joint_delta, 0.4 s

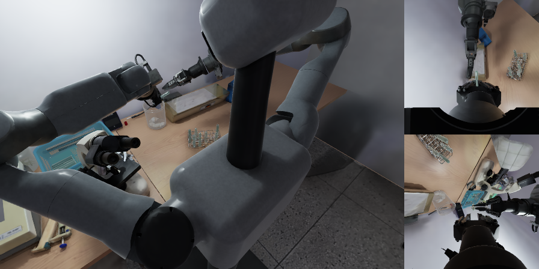R joints 101 38 -144 104 -38 27 33, 520 -143 277, 42 81 -42, -49 59 64, 28. L joints 123 60 -107 -106 -60 40 16, 515 -114 247, 49 -59 -64, -79 1 -61, 10. Camera -160 258 733, 54 -49 -69, -67 -74 0

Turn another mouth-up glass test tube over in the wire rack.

R489503504510505483493495 L466504539511140493293490
